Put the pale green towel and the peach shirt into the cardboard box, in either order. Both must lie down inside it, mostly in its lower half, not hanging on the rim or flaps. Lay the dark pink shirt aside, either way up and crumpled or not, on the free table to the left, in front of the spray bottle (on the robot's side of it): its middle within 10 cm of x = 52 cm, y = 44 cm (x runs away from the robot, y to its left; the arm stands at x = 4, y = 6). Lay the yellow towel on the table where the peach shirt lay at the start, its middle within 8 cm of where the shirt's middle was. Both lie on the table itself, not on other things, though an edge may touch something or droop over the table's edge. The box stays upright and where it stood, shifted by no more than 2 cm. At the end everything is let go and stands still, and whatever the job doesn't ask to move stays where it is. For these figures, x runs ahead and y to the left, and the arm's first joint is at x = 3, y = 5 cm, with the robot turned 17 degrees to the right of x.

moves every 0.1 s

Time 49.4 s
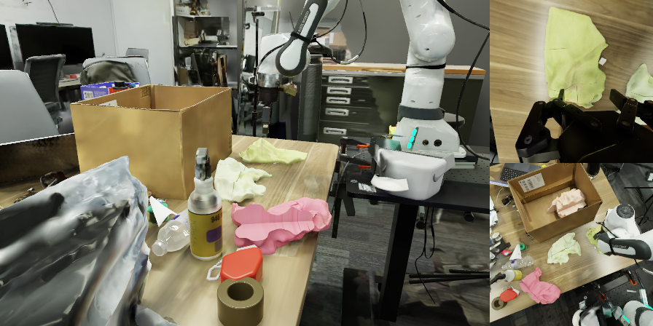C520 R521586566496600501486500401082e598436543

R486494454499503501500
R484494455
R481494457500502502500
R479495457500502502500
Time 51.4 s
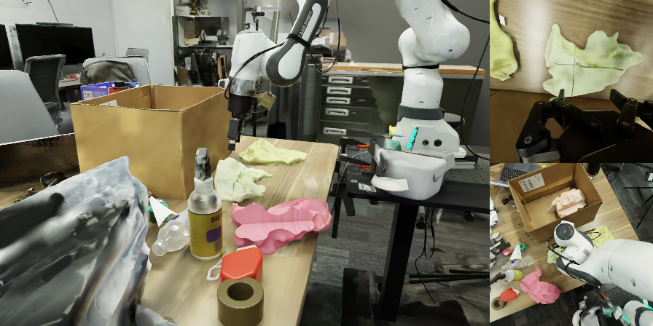C520 R492584510486599501486499401082e587443522

R496499492501503499500
R496499493501503499500
R497500493501503498500
R497500493501502498500
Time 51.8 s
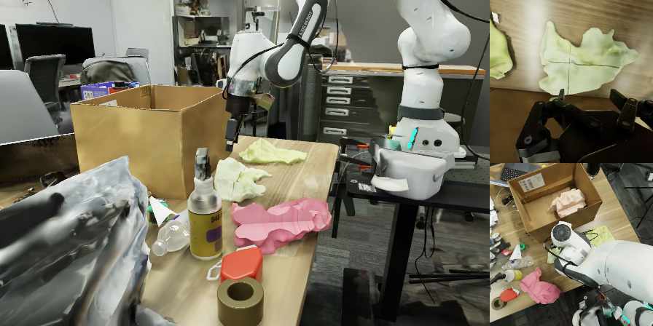C520 R490583507485599501485499401082e586444521

R497500494501502498500
R498500497501502498500
R500500499501503498500
R501499501501503498500
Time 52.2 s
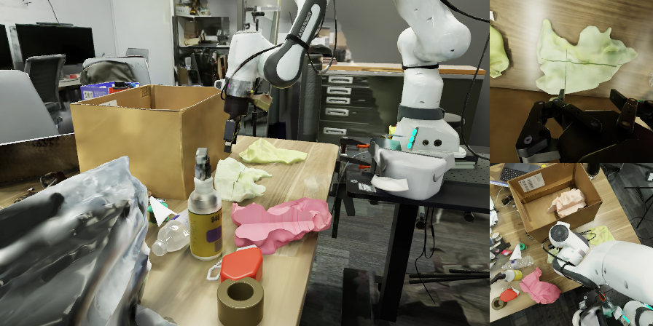C520 R489584505485599501485499401082e585444520

R502499502501503498500
R502499502501502498500
R502499502501502498500
R502499501
